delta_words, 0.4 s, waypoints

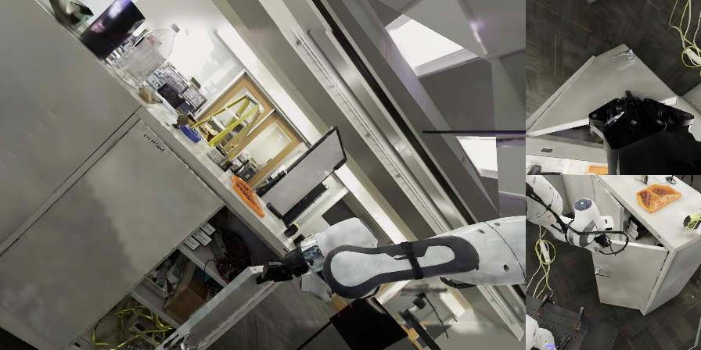R 265 256 608, -14 96 25, -84 2 -55, 0. Camera 189, 6 6 100, 68 -73 0

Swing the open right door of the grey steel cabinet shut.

R left 62 down 8 away 49 tipaway 5 cw 4 tipleft 3 open 1
